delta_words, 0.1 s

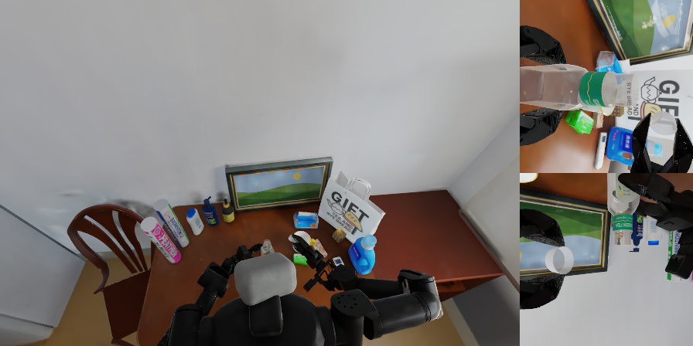R 129 1052 513, -67 -10 74, 7 -100 -7, 41. L 9 1192 506, 82 35 46, 49 0 -87, 53. Camera 1296, -2 74 67, 100 3 0

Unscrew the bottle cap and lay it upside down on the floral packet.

R right 36 down 23 away 2 tipnear 19 cw 8 tipleft 7 close 41 L down 11 tipaway 0 close 42
